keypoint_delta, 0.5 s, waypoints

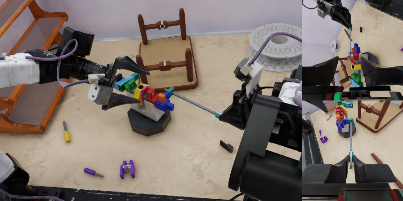R 102 577 464, -77 32 55, 62 15 77, 15. L -109 504 522, 89 39 -23, -45 74 -50, 77. Camera 701, -12 73 68, 99 16 0

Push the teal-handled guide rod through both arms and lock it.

R488501511511504513492500489 L500500500498503498502497502
